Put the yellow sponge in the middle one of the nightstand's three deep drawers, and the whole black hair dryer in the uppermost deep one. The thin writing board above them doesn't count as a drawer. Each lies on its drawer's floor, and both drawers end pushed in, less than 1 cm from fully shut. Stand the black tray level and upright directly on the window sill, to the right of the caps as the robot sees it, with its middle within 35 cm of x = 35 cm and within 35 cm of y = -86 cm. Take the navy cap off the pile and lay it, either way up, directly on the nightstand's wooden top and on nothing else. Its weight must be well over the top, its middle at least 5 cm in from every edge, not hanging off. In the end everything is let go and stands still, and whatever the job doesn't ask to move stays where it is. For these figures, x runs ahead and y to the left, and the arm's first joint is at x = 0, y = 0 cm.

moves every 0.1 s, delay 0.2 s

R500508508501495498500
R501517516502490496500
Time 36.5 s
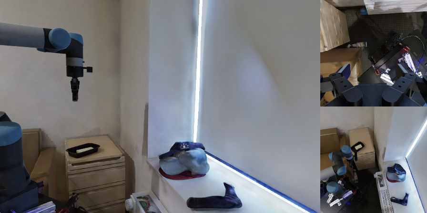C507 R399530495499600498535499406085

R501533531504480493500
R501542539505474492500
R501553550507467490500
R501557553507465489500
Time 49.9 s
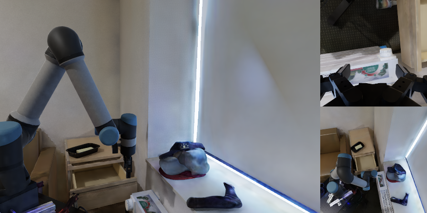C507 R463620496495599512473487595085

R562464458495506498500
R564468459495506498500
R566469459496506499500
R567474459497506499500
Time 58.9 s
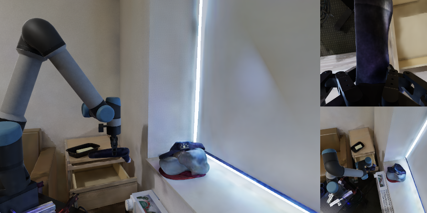C507 R440605517500600500473500596041

R459537561500497500490
R459537561
R463534556500498500490
R466531551500498500490
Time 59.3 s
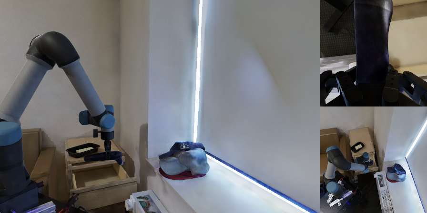C507 R424620541500600500470500595041

R475523538
R481517528
R490508513
R494505506
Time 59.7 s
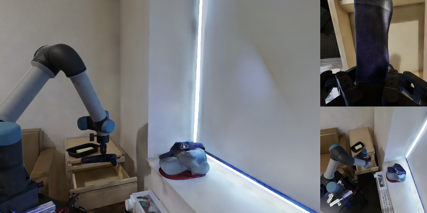C507 R413630558500600500468500595041

R498501501
R498501501
hold
hold
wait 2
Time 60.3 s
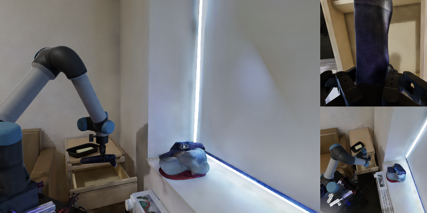C507 R412631560500600500468500595041

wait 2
R499512500
R499524501
R499542503
R499551504
R498558504
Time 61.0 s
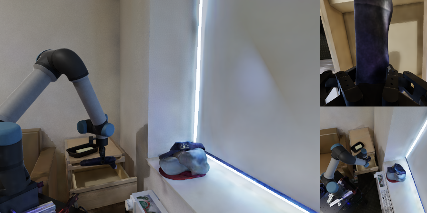C507 R411636560500600500468500595041

R498557504
R500552502
R501548499
R503540494
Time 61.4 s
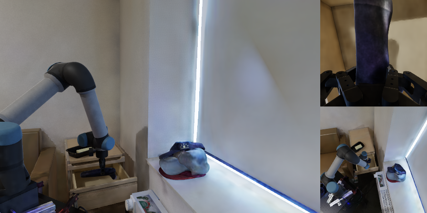C507 R410656562500600500468500595041

R505536491
R507530491
R506527492
R505520495
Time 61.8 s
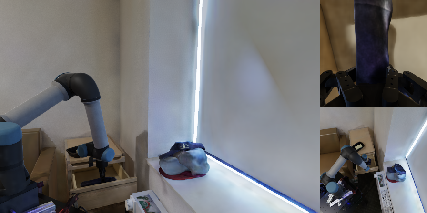C507 R411670560500600500467500595040

R503515497
R503508500
R503503500
R503500500
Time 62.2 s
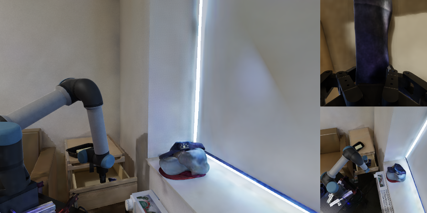C507 R412678558500600500467500595040

R502500500
hold
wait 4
R501500500500499500538
R500499500500499500538
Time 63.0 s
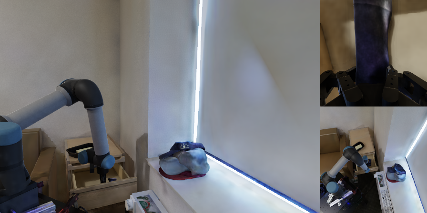C507 R412679558500600500468500595040

R500499500500500500538
R500499500500500500532
R500489500500500500520
R500478500500500500508
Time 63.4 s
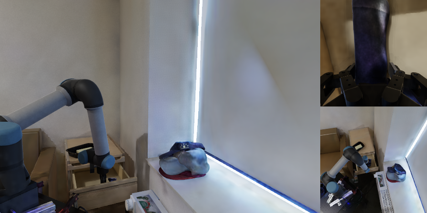C507 R412679558500600500467500594059

R501461499
R501451498501500500500
R506442491505502502500
R510440484509503504500
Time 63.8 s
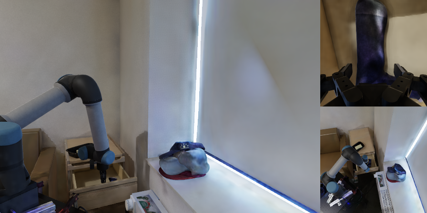C507 R413670558500600500467500594078

R514446478512505506500
R515452478512504506500
R512466482510503505500
R509475487507502503500
